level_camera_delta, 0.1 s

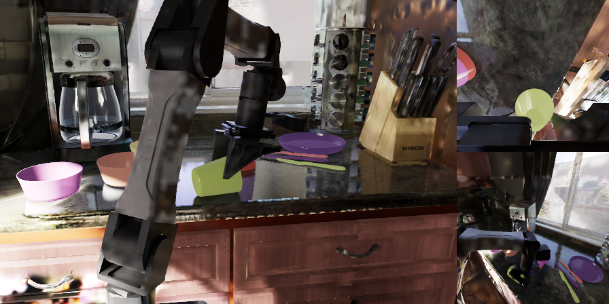R -15 245 749, -16 98 -9, 32 -3 -95, 74. Camera 298, 0 27 96, 100 0 0

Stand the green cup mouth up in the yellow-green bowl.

R505497501502498500499
